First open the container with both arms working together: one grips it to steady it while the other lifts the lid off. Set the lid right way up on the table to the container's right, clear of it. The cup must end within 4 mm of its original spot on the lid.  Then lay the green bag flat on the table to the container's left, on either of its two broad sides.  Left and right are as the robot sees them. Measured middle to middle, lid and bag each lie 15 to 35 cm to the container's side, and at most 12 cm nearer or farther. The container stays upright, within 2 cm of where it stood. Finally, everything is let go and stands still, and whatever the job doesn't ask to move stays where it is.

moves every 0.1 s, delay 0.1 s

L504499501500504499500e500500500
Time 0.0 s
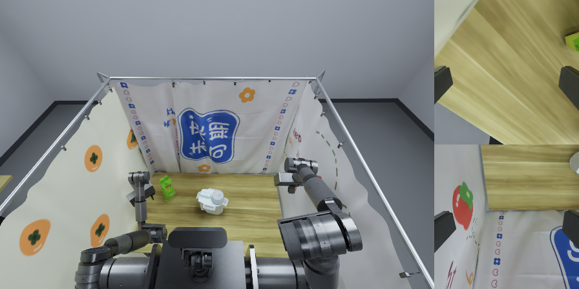C547 R582712385497594533400497499080e566602291 L381795400499600499573501569080e399770343

L516499500501515496500e501501499
L529498501503527492500e502502497
L540495500504536490500e502502497
L546492497506542489500e502502497
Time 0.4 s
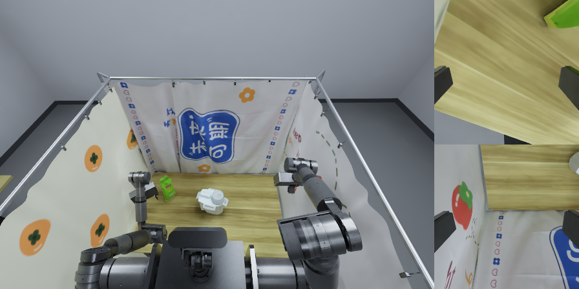C547 R582712385497594533400497499080e566602291 L392793401510599502593490536080e399770343

L549490494508545489500e502503496
L547490490508544489500e502503496
L540491487508540491500e502502497
L531492488507531493500e502502497
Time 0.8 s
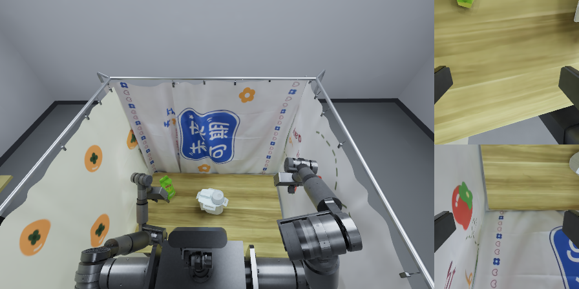C547 R582712385497594533400497499080e566602291 L413788398528596503591474469080e399771342

L518496491503518496500e502501498
L506500495500506499500e501501499
L501502498
L500502498
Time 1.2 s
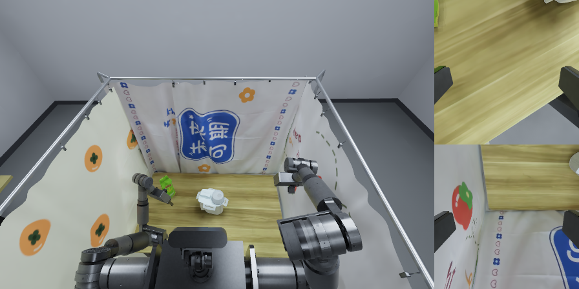C547 R582712385497594533400497499080e566602291 L417786396532595501584472454080e400771342

L500502498
L500502498
L500502498
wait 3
L502500501501502500500e499500500
L507500505502507499500e498499503
L514501510503513497500e497496506
L521502514504519495500e495495508
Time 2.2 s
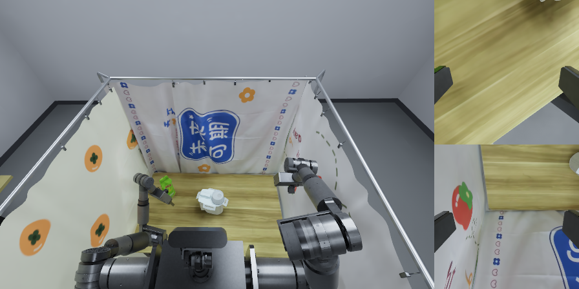C547 R582712385497594533400497499080e566602291 L421787398534594500578471444080e399770343

L526501517505523493500e493492512
L530500518506525492500e491491514
L534500518507527490500e491489515
L536500517508528488500e490488516
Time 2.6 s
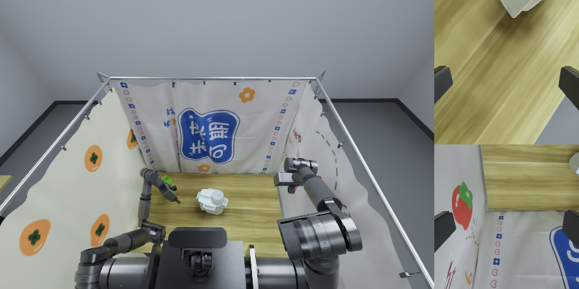C547 R582712385497594533400497499080e566602291 L435787405546589493545470416080e396767348

L537498515508527487500e489487516
L535498513508525486500e489486517
L533497511508523485500e489485516
L530495511507520484500e490485516
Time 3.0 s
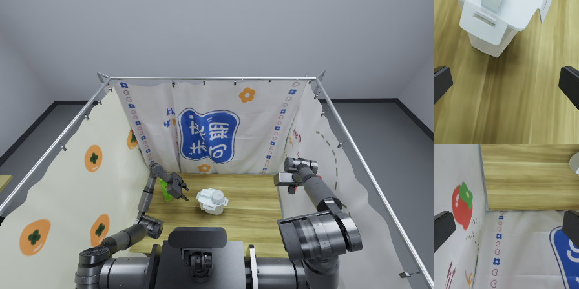C547 R582712385497594533400497499080e566602291 L450786410558580484506476403080e392762354

L526494512507517484500e490484515
L523493512507513485500e490485513
L518493512507510487500e491487512
L514493512506507489500e493488510
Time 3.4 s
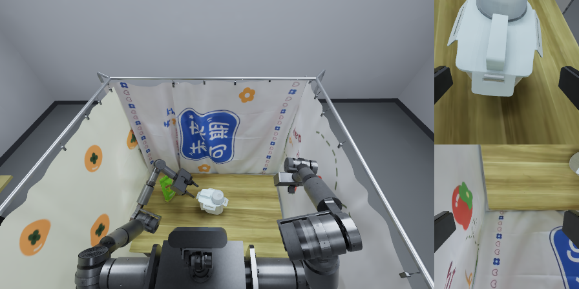C547 R582712385497594533400497499080e566602291 L462783415572566476477490403080e388756359

L511494511505504491500e494490508
L507496508504503493500e495493505
L502498505502502496500e497495504
L500499502e499498502
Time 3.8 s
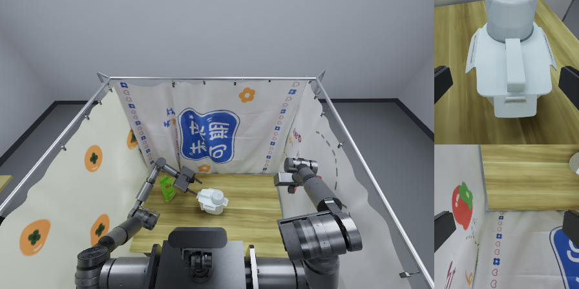C547 R582712385497594533400497499080e566602291 L467781418578557476470500405080e386752362

hold
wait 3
R501502503500499499500e500500503
R503508509500497497500e502501513
R504516519499494495500e503502527
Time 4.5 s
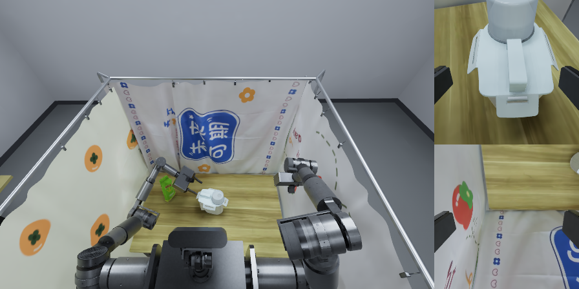C547 R583713386498594533400498498080e566602293 L467781419578557476470500405080e386752363

R504526528499490493500e505505541
R503536536499486491500e506509552
R498545541499484491500e507515561
R490556545499481492500e508522569
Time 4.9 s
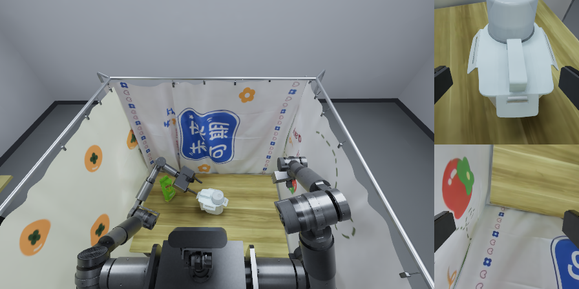C547 R585726402504594535403513478080e569607314 L467781419578557476470500405080e386752363

R481566546499477494500e509531574
R471576543499475496500e510540576
R461585537500475499500e511550575
R449591527500474504500e511559572
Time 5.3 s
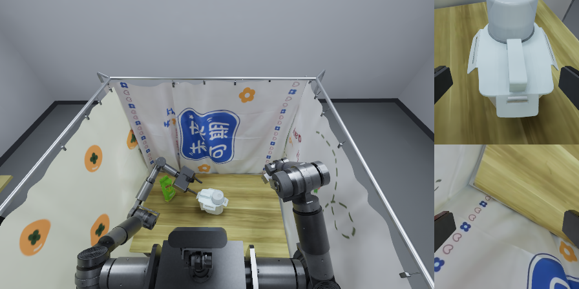C547 R573755423497593538419520444080e573622343 L467781419578557476470500405080e386752363

R441594514499474507500e510567566
R436594502500475509500e510573559
R433591489500477512500e510578550
R433584476499479514500e511579541
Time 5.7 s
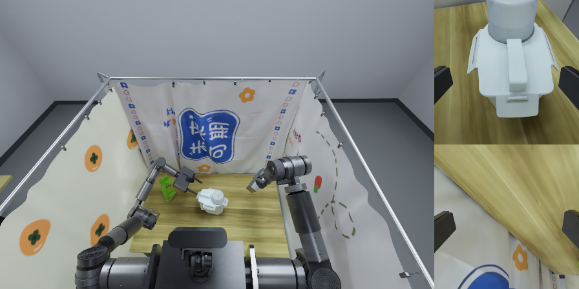C547 R545792427470589534445513417080e577650367 L467781419578557476470500405080e386752363

R436574467499482515500e510578531
R442564461499485515500e508574522
R449553458499487515500e507568515
R458542460499490513500e506559508
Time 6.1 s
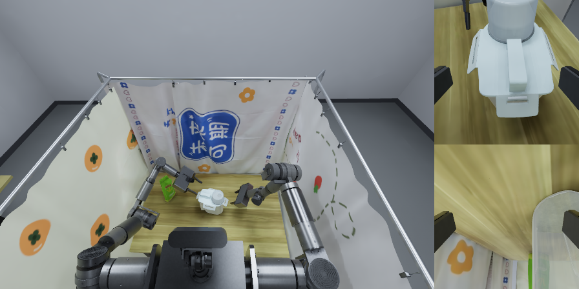C547 R518817414443578525466505406080e580679378 L467781419578557476470500405080e386752363

R468532465499493511500e505548504
R477521473499495508500e504535501
R487513483499497504500e503520500
R495505493e501508500
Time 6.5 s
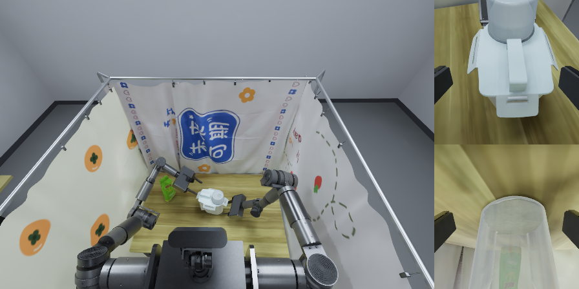C547 R508826403432571519473500404080e582694380 L467781419578557476470500405080e386752363

hold
hold
hold
hold
R498502501 L504504497500499500470
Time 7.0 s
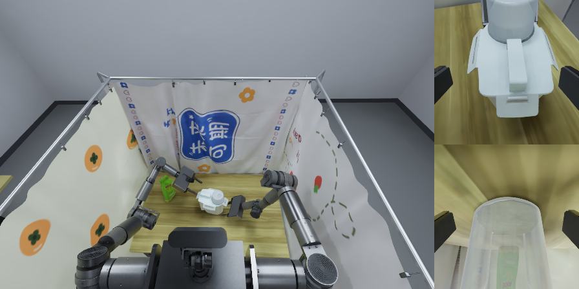C547 R508827403432571519473500404080e582696380 L467781419578557476470500405080e386753362

R496503501 L507507494500499500470
R495503500 L508509492500499500489
R495503501500501500500 L508508493
R495503500e505506500 L507507493
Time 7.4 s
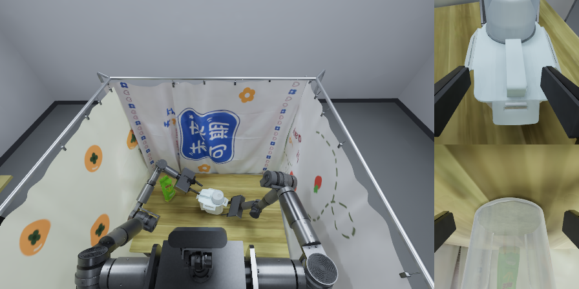C547 R506828404432571520472500404080e582697380 L470784416579557477471501404052e387755360

R496503500e508507500 L506506495499499500500
R497502501 L505505495
R497502501 L504505495e495505496
R497502500 L504505496500499500500e494504497
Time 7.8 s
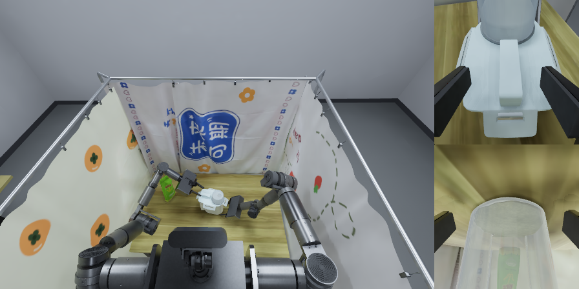C547 R505829404432571520473500404080e583699380 L472786415579557477472500404052e387758358

R497502500500501500500 L502505497
R498501500 L502503497
R497500500e508504500 L503502499500500500481
R497500501e509505500 L503503499500500500481
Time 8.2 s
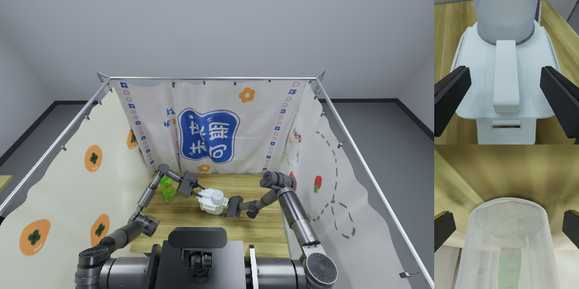C547 R503829403432571520473501404080e582700379 L473787414579557478473500404039e386759357

R496500502 L503503499500500500493
R497501501 L503503499
R497501500 L503503499
R497500500 L503502499e495500500
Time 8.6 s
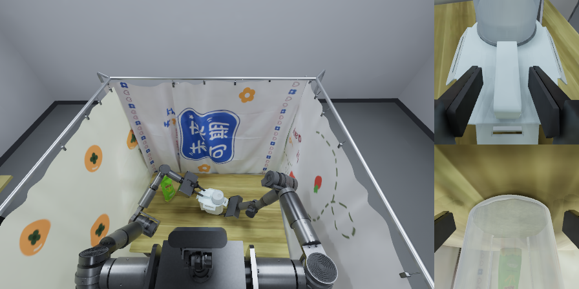C547 R503829405432571521472501404080e584701379 L474788413579557478473500404034e387759357

R497500500 L502502499e494499501
R498500500e505504500 L500503499
R498500500e506504500 L502502499
R499500501 L502502500
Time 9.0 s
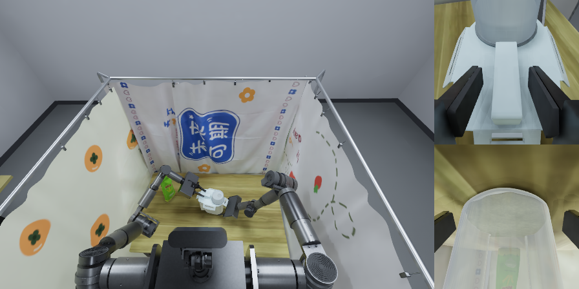C547 R501829404432571520472501404080e583701379 L475789413579557478473501404034e386759357

R498501501 L502502500
R498501501 L502501499
R498501500 L502501499
R498500500 L502502499
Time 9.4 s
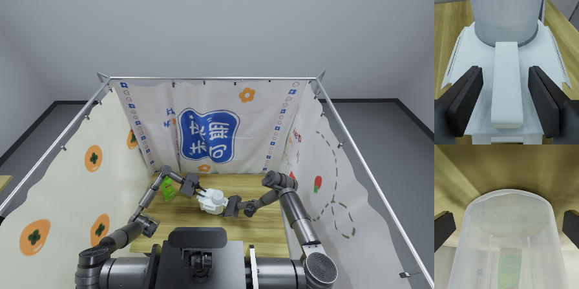C547 R501830405432571520472501404080e584702379 L476789413579557478473500404034e386759357

R498500500 L501502499
R498500500 L501502500
R498500501e505504500 L502502500e495499501
Re506504499 L502501499e495499501
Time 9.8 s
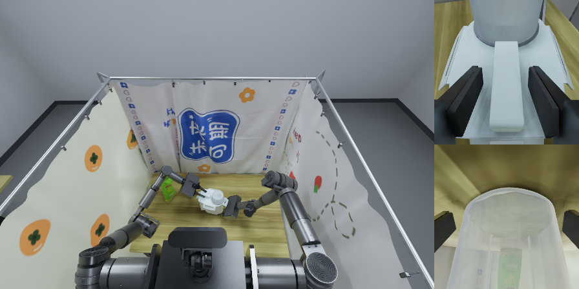C547 R500830405432571520472501404080e584702379 L477790412579557478473500404034e386759357

R499500501499501501485 L499501500500500500474
R500501500500500500485 L500500500500500500474
R500500500500500500489 L500500500500500500489
R500500499500500500489 L500500500500500500489
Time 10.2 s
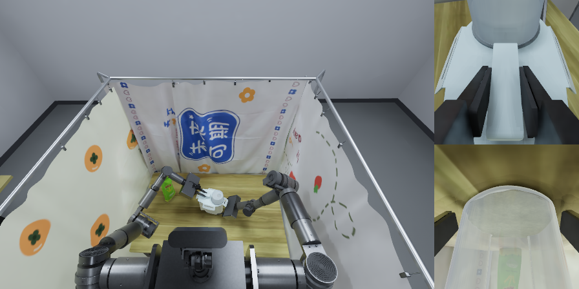C547 R500830405432570520472500404076e585703379 L477791412579557478473500404019e386759357

R501500500500500500489 L500500500500500500489
hold
hold
hold
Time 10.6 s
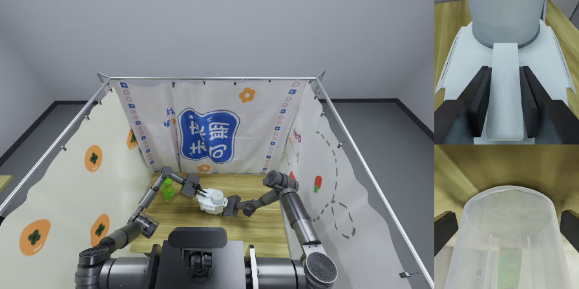C547 R500830405432571520472500404076e585703379 L477791412579557478473500404019e385759357

hold
L500497500
L500493500
L500487500
L500482501
L500476501
L500472500
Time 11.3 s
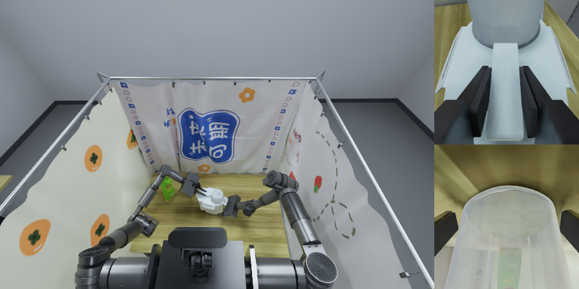C547 R500830405432571520472500404076e585703379 L477784412579557478473499404019e385758358

L500483501
L500495501
hold
hold
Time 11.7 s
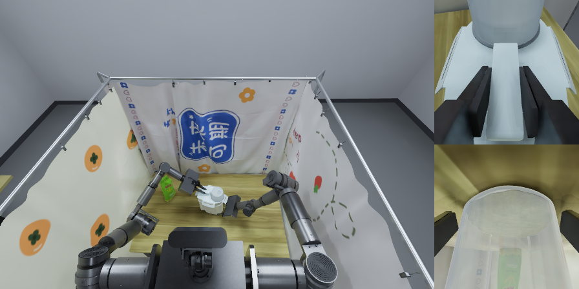C547 R500830405432571520472500404076e585703379 L477779412579557478473500404019e385756359

hold
R500500500500500500514
hold
hold
hold
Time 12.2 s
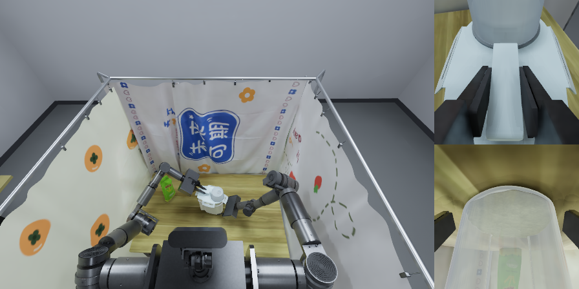C547 R500830405432571520472500404080e586703379 L477779412579557478473500404019e385756359

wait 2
R507494498
R514489497
R518487498498500494500
R519487498496501488500
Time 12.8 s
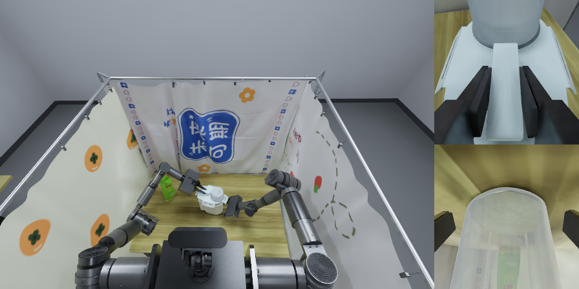C547 R506827404435574519471499404080e585696379 L477779412579557478473500404019e385756359

R522476501497499485500
R527469504497498484500
R530464511497499484500
R531461516497500484500
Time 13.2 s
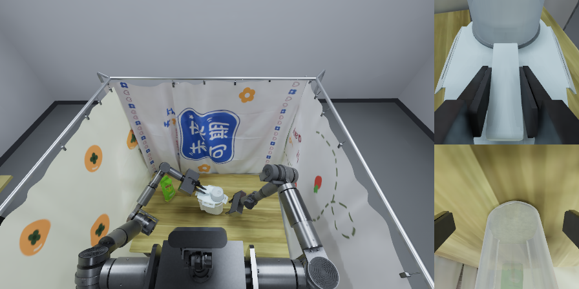C547 R516819403452586513471499404080e578678378 L477779412579557478473500404019e385756359

R528459522497500486500
R525459526498500488500
R521459533499500491500
R519461534498500492500
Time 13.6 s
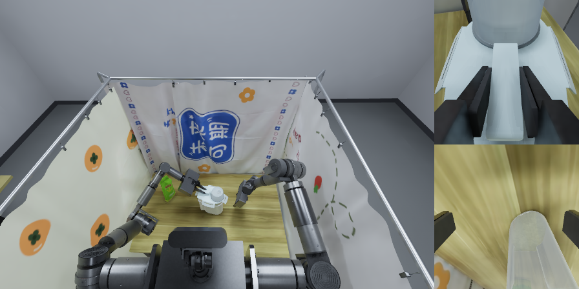C547 R528803411472596507473499404080e580663374 L477779412579557478473500404019e385756359

R517463536498501493500
R514463539499501494500
R512465540
R510467540
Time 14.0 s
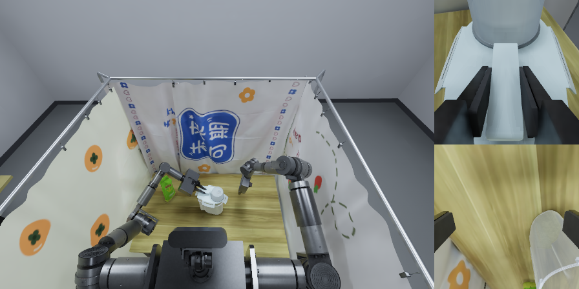C547 R537786428482598504473499404080e585660373 L477779412579557478473500404019e385756359

R505481524
R500495507
hold
hold
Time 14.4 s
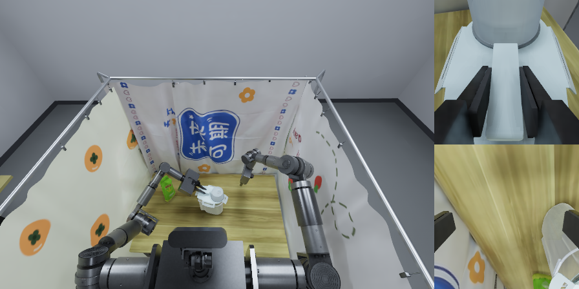C547 R538780434482598505472500404080e586661373 L477779412579557478473500404019e385756359

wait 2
L505500496
L509500492
L511500490
L511500490
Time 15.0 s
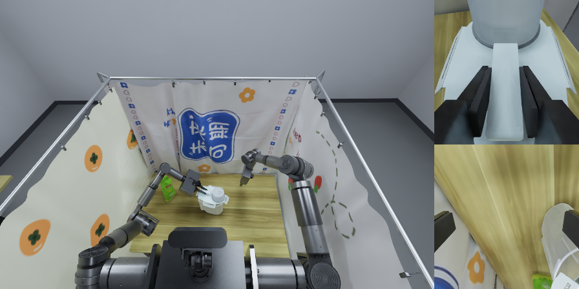C547 R538780434482598505472500404080e586661373 L480779410579557478473500404019e386758358

L511500490
L507501493
L507500493500499500490
L509500492
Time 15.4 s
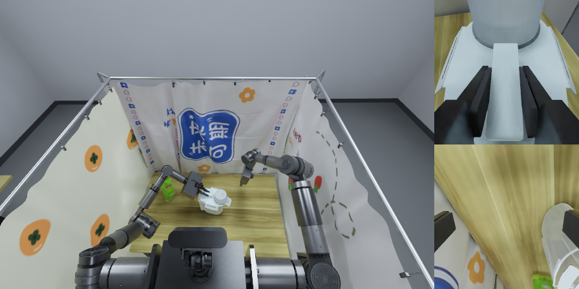C547 R538780434482598505472500404080e586661373 L483779407579557479474500403019e387760357

L510500490e497504496
L511500490500499500490e497504497
L509502490
L506501493
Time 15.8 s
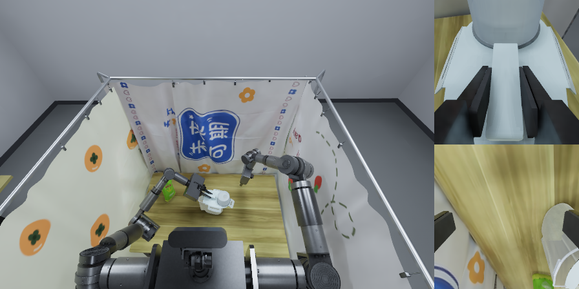C547 R538780434482598505472500404080e586661373 L487779403579557480475500403019e387761355

L507500494
L510500492500499500490
L511500490500498500490
L511500489
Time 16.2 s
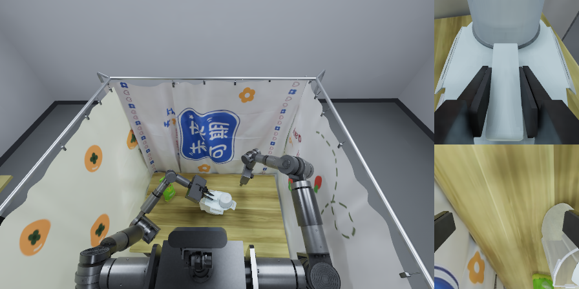C547 R538780434482598505472500404080e586661373 L491779400580558481477500403019e388763353

L511500489500499500490e497504497
L507500493e494501499
L505502494500499500490
L509501492
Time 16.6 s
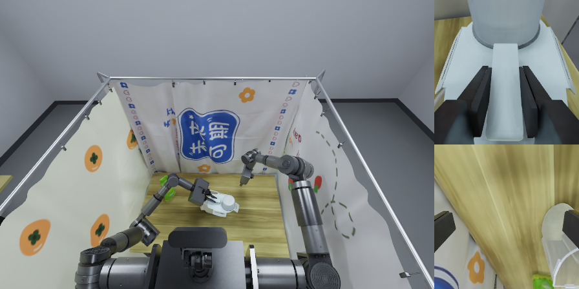C547 R538780434482598505472500404080e586661373 L494779397580558482478500402019e388765352

L511501490500498500490
L511500490500497500490
L511500489
L507500493e496501499
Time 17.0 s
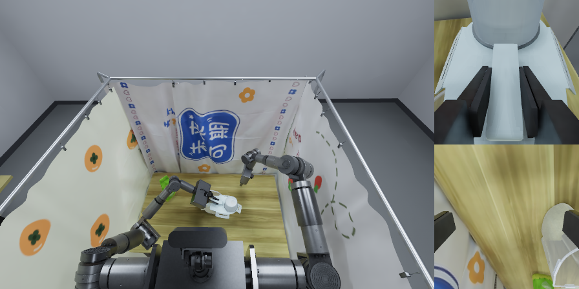C547 R538780434482598505472500404080e586661373 L498779393580558485482500402019e390767349

L507500494500498500490e494501499
L508502493501496500490
L510501490501497500490
L511502489499497500490
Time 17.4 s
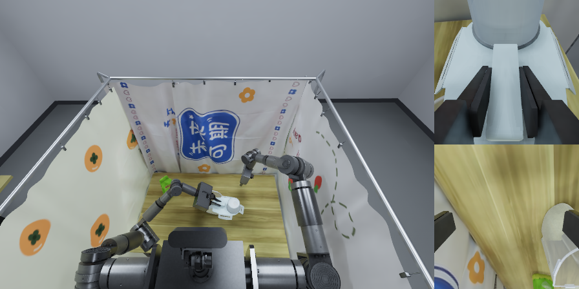C547 R538780434482598505472500404080e586661373 L502779390581558489486501401019e389769347

L512500490500497499490
L507500493e498501499
L507501493500498500490e496501499
L508503493500496501490
